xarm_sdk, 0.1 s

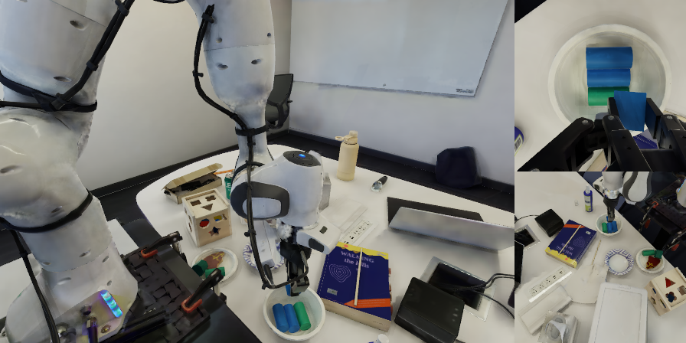R 346 -221 122, -2 1 -100, 61 80 0, 30. Camera -11 -472 650, 63 64 -44, 71 -71 -2
arm.set_servo_cartesian([346.0, -221.0, 122.3, -179.7, -1.3, 142.7])
arm.set_gripper_position(291)

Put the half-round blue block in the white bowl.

arm.set_servo_cartesian([346.2, -240.7, 104.3, -179.8, -0.2, 142.2])
arm.set_gripper_position(0)
